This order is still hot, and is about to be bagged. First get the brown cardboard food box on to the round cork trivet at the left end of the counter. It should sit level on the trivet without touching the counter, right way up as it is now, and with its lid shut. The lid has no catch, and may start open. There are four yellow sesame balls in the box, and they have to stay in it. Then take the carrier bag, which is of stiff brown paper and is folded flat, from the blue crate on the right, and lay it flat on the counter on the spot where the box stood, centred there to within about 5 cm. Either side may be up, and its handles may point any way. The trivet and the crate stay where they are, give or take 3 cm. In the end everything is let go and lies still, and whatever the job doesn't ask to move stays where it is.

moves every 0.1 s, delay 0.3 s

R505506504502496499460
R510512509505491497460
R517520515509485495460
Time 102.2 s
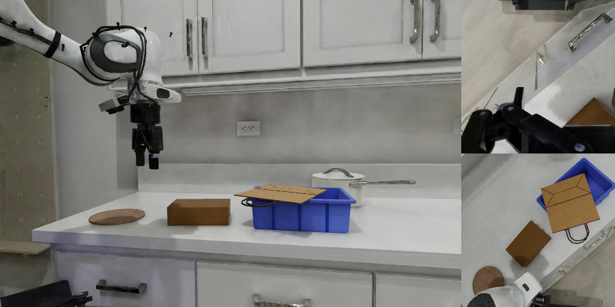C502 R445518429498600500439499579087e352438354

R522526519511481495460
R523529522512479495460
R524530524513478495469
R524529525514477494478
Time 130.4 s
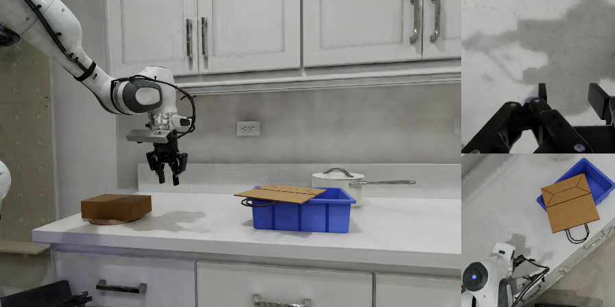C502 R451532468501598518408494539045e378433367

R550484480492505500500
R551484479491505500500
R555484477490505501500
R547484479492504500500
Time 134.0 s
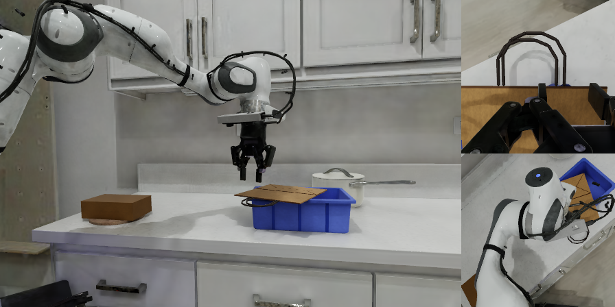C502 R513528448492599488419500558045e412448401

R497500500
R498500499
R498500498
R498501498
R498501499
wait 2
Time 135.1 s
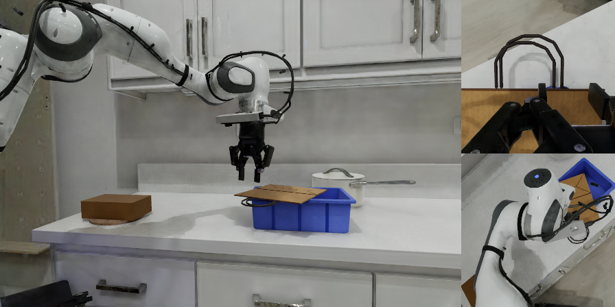C502 R512528448491599488419500558045e412447401

R500527496
R499541495
R498548494
R499537496
R501526497
R504517499
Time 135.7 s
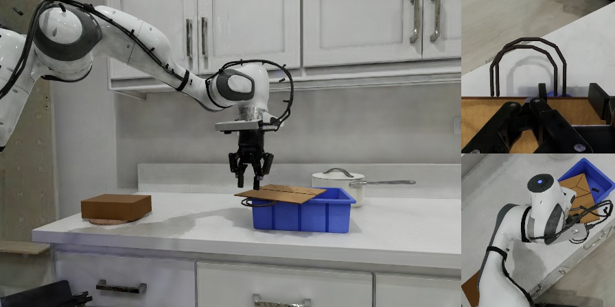C502 R511535447491599487419500559045e412447401

R505509501502499499460
R506506501502499499460
R506503502501499499460
R506502502501499499467
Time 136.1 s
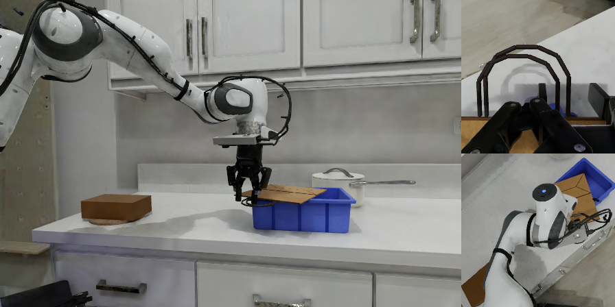C502 R509544445491599487419500559042e412447401

R506502502501500499477
R506502501501500499485
R506502501501500499486
R505502501501500500486
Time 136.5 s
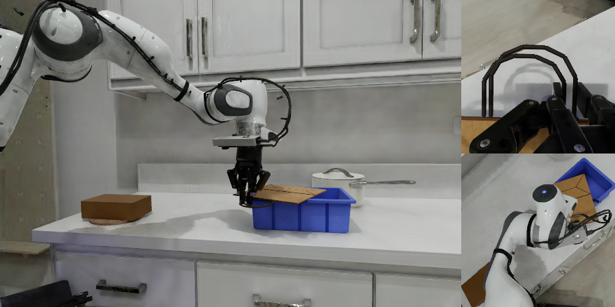C502 R509544445491599487419500558015e412447401

R504503500
R503503500
R503502501
R502502502
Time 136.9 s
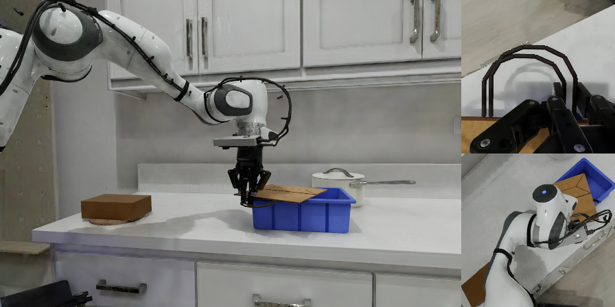C502 R510544446492599488419500558015e412447401

R503492504505499497490
R505482506510499494490
R505468509515499490490
R500455509520500488490
